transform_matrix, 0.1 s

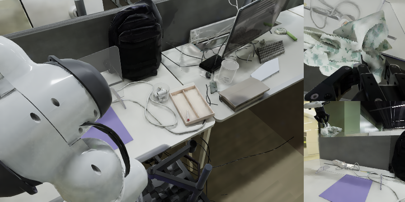R 578 218 463, 47 9 -88, -31 95 -7, 26. Camera -211 -25 981, 58 -33 -75, -50 -87 0
matrix: -0.827 -0.309 0.469 0.578 -0.302 0.949 0.092 0.218 -0.473 -0.066 -0.878 0.463; gripper: 0.026

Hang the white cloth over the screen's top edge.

matrix: -0.824 -0.282 0.491 0.579 -0.276 0.957 0.087 0.213 -0.495 -0.064 -0.867 0.451; gripper: 0.000
